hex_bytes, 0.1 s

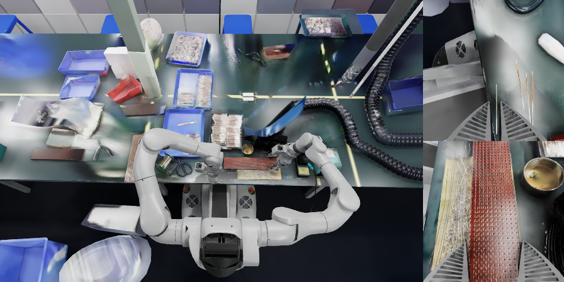R 325 1367 555, -43 90 2, 4 0 100, 76. L -11 1368 449, 0 100 0, 19 0 98, 11. Camera 1393, -2 89 46, 100 2 0

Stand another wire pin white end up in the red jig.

80080080080080080065C8008017FC800800800E58
